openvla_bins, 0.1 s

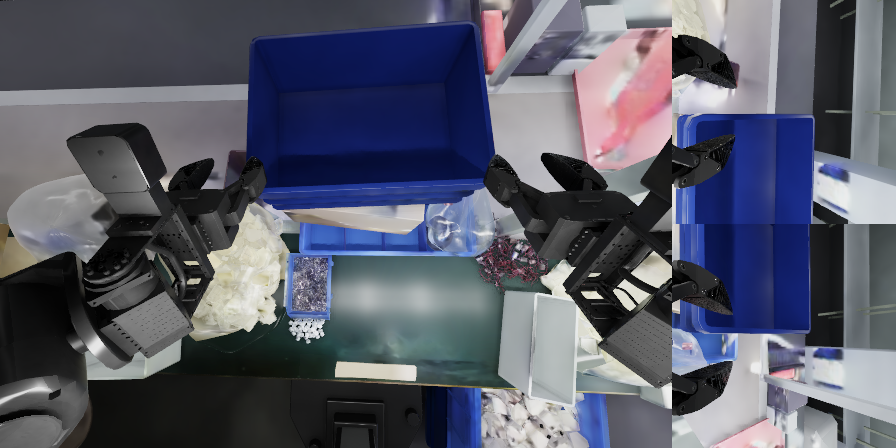R 258 -92 402, 3 -67 74, 100 -2 -7, 61. L -158 -94 437, 3 -65 76, 100 -3 -6, 60. Camera 920, -7 -18 -98

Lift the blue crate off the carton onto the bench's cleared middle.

126 116 130 125 129 129 165 130 115 129 125 129 129 164
